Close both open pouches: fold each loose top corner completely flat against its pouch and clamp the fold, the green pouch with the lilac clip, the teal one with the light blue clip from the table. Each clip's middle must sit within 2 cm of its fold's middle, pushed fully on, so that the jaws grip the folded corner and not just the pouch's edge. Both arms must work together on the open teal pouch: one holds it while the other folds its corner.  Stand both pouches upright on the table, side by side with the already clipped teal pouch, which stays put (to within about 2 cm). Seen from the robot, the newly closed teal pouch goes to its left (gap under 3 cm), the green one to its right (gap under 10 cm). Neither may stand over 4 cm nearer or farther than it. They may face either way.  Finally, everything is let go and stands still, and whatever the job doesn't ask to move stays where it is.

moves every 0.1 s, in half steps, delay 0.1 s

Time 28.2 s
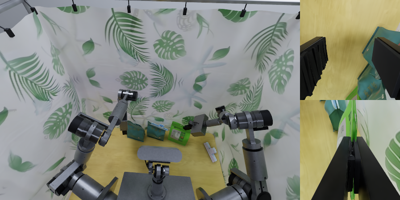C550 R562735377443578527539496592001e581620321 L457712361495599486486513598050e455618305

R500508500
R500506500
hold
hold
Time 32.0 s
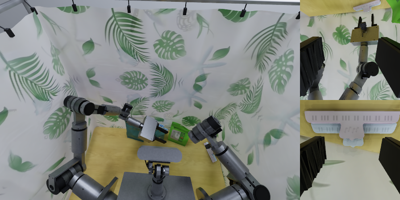C550 R618767352535593508479499598063e550645320 L524714349587543477526497596058e429622340

R506530498
R510532497
R510528497
R508526499
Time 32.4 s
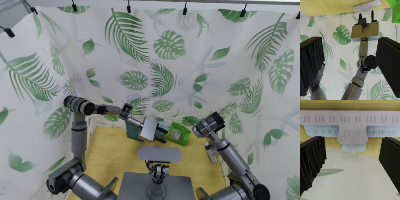C550 R620773351534594508479499598063e555646326 L524714349587543477526497596058e429622340

R506522502
R506520500e522504522
R506516500e521502518
R504514498
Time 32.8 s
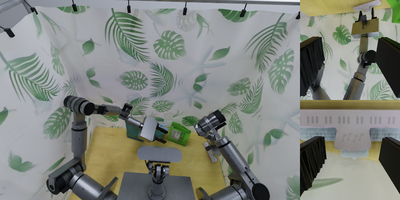C550 R621777352534594508479499598063e558647330 L524714349587543477526497596058e429622340

R502510500
R502506500
hold
hold
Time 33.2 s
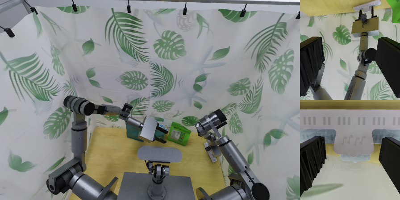C550 R622778352534594508479500598063e559648332 L524714349587543477526497596058e429622340

hold
hold
R500500500500498500470
R500500500500500500470
R500500500500500500491
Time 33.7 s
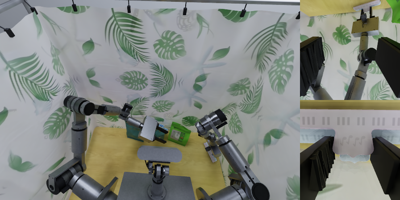C550 R622779352534594508479500598041e560648332 L524714349587543477526497596058e429622340

R500500500500500500493
R500500500500500502493
R500500500500500500493
hold
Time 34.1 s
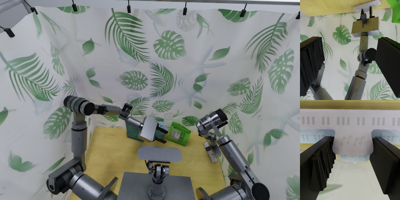C550 R622779352534594508479499598041e560648332 L524714349587543477526497596058e429622340

hold
R500498500
R498496500
R496484500
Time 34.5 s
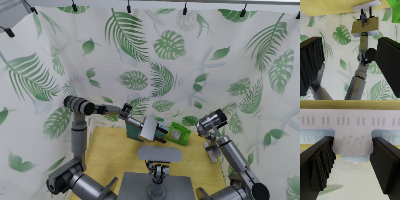C550 R622779352534594507479500598041e560646331 L524714349587543477526497596058e429622340

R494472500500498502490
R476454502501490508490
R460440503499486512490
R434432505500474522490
